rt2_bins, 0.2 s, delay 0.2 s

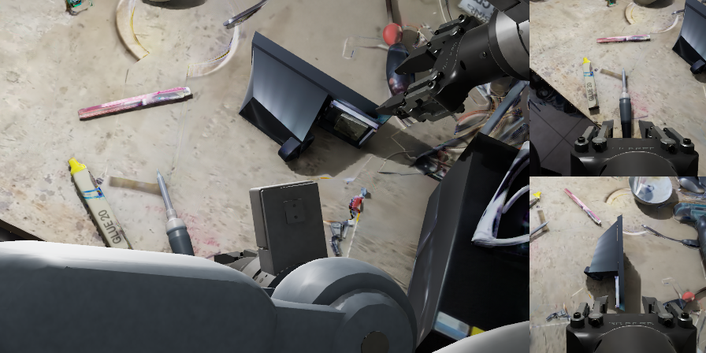R 535 -191 123, 35 22 -91, 83 -52 19, 47. L 384 6 52, 55 9 -83, 16 -99 0, 36. Camera 3 205 870, 48 -28 -83, -14 -96 24

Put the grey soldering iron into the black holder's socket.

0 127 129 127 128 128 129 140 128 127 126 127 125 129 168
